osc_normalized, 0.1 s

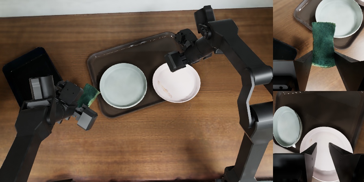R 433 -126 95, 10 42 -90, 45 -83 -34, 26. L 295 227 102, 45 -24 -86, -57 -82 -6, 39. Camera 67 26 791, 36 1 -93, -4 -100 -2

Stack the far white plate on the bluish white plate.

[0.001, -0.145, -0.020, -0.036, 0.039, -0.006, 0.40, 0.000, 0.000, 0.000, 0.000, 0.000, 0.000, 0.32]
